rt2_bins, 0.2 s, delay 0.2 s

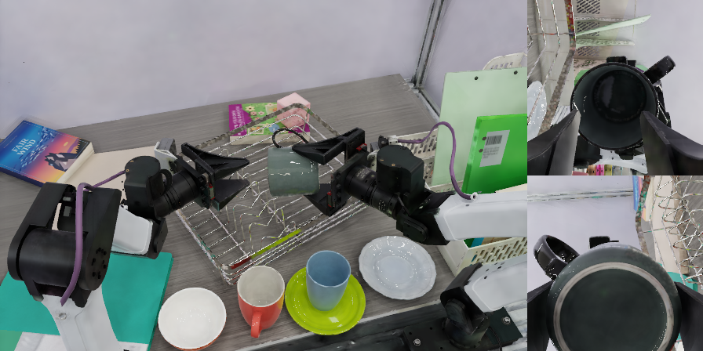R 293 -90 207, 86 48 -14, -11 -9 -99, 88. L 318 24 199, 46 -89 -2, 5 0 100, 47. Camera -348 148 890, 67 -17 -72, -24 -97 0

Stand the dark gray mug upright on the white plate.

0 128 129 129 129 128 128 129 128 128 128 128 128 128 124
